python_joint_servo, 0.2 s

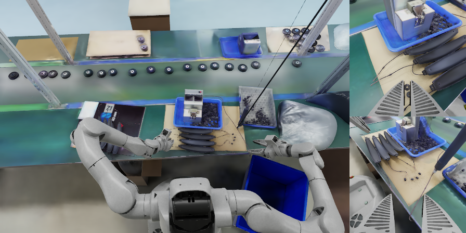R joints -110 -63 50 -104 31 -19 62, 364 -428 100, 40 49 -77, 77 -64 0, 69. L joints -63 39 158 -133 -110 -10 34, 451 68 51, 46 -32 -83, -57 -82 0, 12. Camera -95 39 1341, 49 0 -87, -4 -100 -2
right.servo_j([-1.918, -1.107, 0.881, -1.809, 0.536, -0.328, 1.076])
right.gripper.move(0.069)
left.servo_j([-1.107, 0.673, 2.756, -2.314, -1.921, -0.168, 0.600])
left.gripper.move(0.012)

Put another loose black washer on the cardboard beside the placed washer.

right.gripper.move(0.070)
left.servo_j([-1.076, 0.704, 2.745, -2.300, -1.897, -0.148, 0.605])
left.gripper.move(0.011)
